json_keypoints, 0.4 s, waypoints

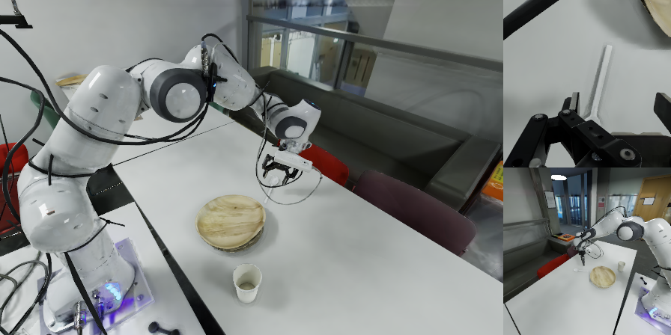R 640 7 89, -25 15 -96, -70 65 29, 78. Camera 100 -527 747, 49 62 -62, 80 -61 2
{"arm": {"points": [670.4, -10.9, 203.8, 674.3, -25.3, 75.0, 605.2, 38.4, 103.1]}}

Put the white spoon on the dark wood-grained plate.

{"arm": {"points": [661.9, 39.6, 179.9, 688.3, -1.6, 59.5, 633.8, 82.0, 60.3]}}
